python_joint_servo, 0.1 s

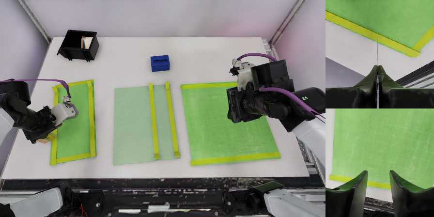R joints 15 69 63 -53 0 0, 260 -232 170, 50 14 -86, 27 -96 0, 35. L joints 18 76 54 -58 2 74, 217 408 93, 17 1 -99, -81 -56 -15, 0. Camera 3 8 709, 45 -1 -89, -1 -100 1
right.servo_j([0.256, 1.199, 1.099, -0.926, -0.001, 0.000])
right.gripper.move(0.035)
left.servo_j([0.323, 1.320, 0.946, -1.021, 0.029, 1.288])
left.gripper.move(0.000)

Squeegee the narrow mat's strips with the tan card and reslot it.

right.gripper.move(0.036)
left.servo_j([0.306, 1.400, 1.009, -0.933, 0.036, 1.261])
